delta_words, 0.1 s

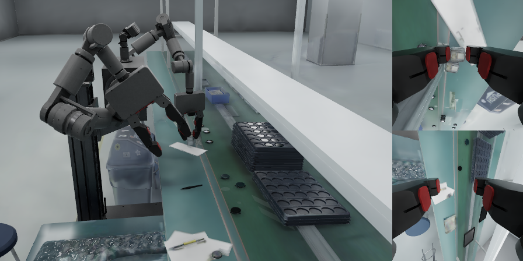R -87 508 1274, 54 83 11, 82 -55 12, 106. L -39 822 2138, -1 99 10, -97 2 -26, 56. Camera 879, 0 34 94, 100 0 0

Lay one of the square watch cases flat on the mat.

R right 0 L right 1 tipaway 0 close 38
